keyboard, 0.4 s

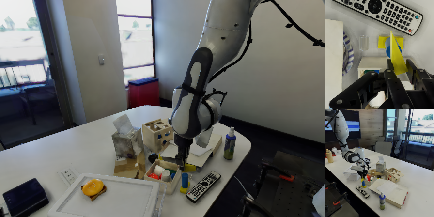R 72 503 612, 1 100 1, -40 1 -92, 25. Camera 629, -1 37 93, 100 3 0

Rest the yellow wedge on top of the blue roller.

> f1 x25
